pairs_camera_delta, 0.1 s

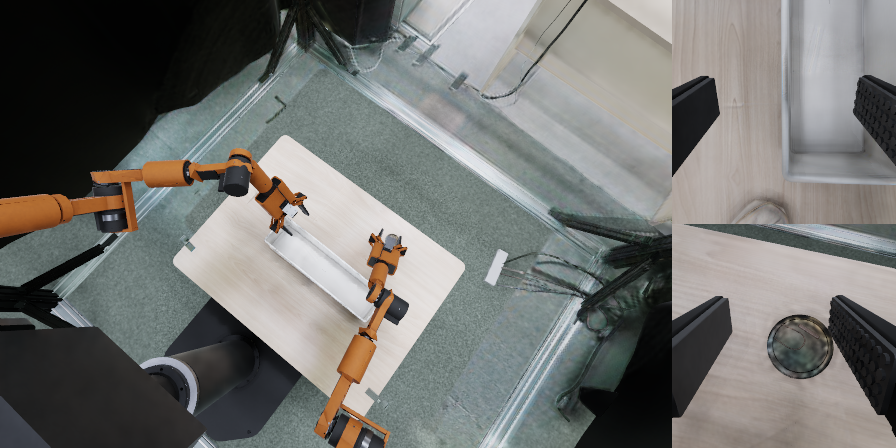R 179 39 1185, 26 -42 87, 92 38 -9, 55. L -114 -1 1086, 32 46 83, -61 77 -19, 71. Camera 1202, 0 -24 -97

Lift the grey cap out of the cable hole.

R: position x=+5 y=+1 z=+7 rotation rx=-0.1 ry=+0.2 rz=-0.3 grip=+1 | L: position x=+0 y=+0 z=+0 grip=+1
